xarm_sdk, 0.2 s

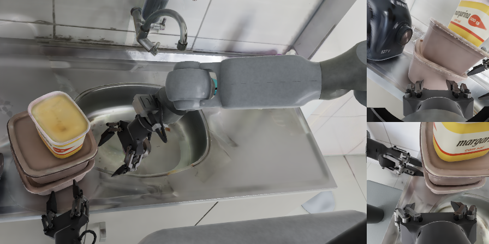R 397 105 78, -9 46 -89, 94 32 7, 88. L 340 205 47, 95 5 -30, 22 -82 53, 59. Camera -2 202 849, 52 -33 -79, -18 -95 27
right.set_servo_cartesian([397.1, 105.2, 77.9, 175.7, -27.4, 110.7])
right.set_gripper_position(838)
left.set_servo_cartesian([339.8, 204.6, 47.2, 119.8, -52.2, 69.0])
left.set_gripper_position(557)

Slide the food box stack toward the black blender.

right.set_servo_cartesian([397.0, 103.9, 75.2, 175.8, -27.0, 110.9])
right.set_gripper_position(850)
left.set_servo_cartesian([353.7, 211.4, 46.5, 119.8, -52.3, 69.9])
left.set_gripper_position(574)
